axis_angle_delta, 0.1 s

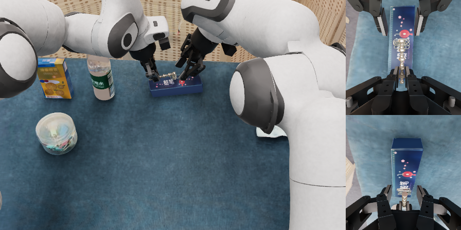R 696 -7 86, -12 48 -87, -97 -23 0, 45. L 676 74 78, 6 -25 -97, -97 -23 0, 11. Camera -117 -26 961, 59 3 -81, 6 -100 0

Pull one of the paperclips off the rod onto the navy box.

right position: 0.0 0.1 0.0; rotation: 0.93 0.12 -0.34 0.3; gripper: 4.5
left gripper: 0.0
